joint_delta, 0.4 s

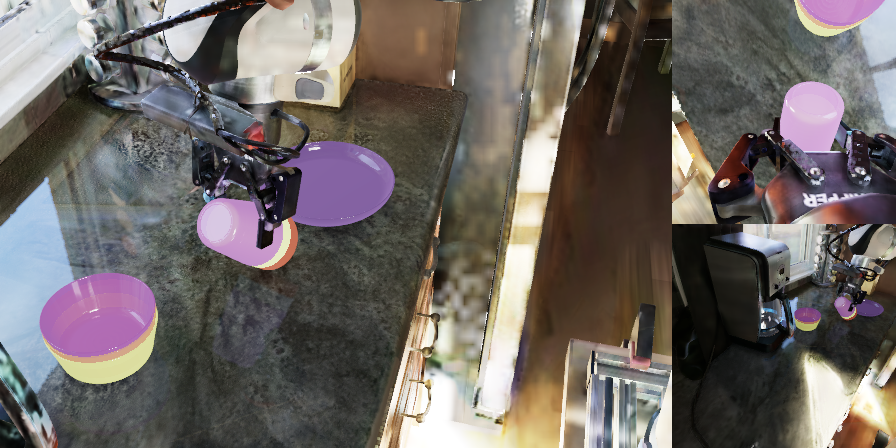R joints 6 11 -30 -127 24 133 69, 504 -181 276, 5 21 -98, 94 -35 -2, 70. Camera 188 518 883, 22 -76 -62, -96 -28 0

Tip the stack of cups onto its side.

R627508464456139577851459
